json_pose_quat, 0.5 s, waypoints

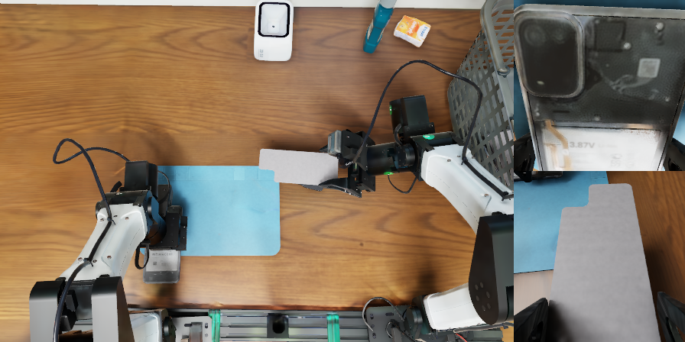R 301 -88 110, 10 81 -57, 99 -13 -1, 68. L 191 252 17, -4 -2 -100, -4 -100 2, 76. Camera 41 60 919, 31 -1 -95, -5 -100 0
{"right": {"position": [0.301, -0.088, 0.110], "rotation": [0.309, -0.668, -0.584, -0.344], "gripper": 0.068}, "left": {"position": [0.191, 0.252, 0.017], "rotation": [0.009, 1.000, -0.018, -0.021], "gripper": 0.076}}

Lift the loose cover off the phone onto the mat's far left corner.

{"right": {"position": [0.308, -0.021, 0.095], "rotation": [0.311, -0.665, -0.588, -0.339], "gripper": 0.058}, "left": {"position": [0.195, 0.255, 0.021], "rotation": [0.003, 0.999, -0.032, -0.007], "gripper": 0.091}}
